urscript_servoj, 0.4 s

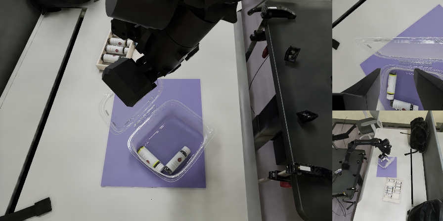R joints 16 121 112 -52 7 49, 508 121 236, 50 1 -87, -50 -81 -30, 34. Camera 437 349 577, 5 -45 -89, -100 -7 -2
servoj([0.2706, 2.1061, 1.9531, -0.9112, 0.1172, 0.8610])
rq_move(156)

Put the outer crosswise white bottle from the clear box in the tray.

servoj([0.3841, 2.2128, 1.6294, -0.5299, 0.1408, 1.0759])
rq_move(157)
